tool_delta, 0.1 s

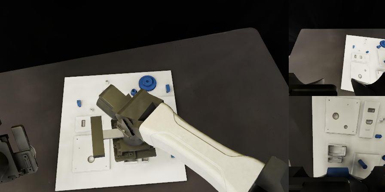R 3 657 187, -13 99 1, -16 -3 99, 56. L -291 545 121, -18 70 69, 97 1 24, 74. Camera 754, 0 89 45, 100 1 0

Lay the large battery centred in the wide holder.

R520498502503497506494 L500500500
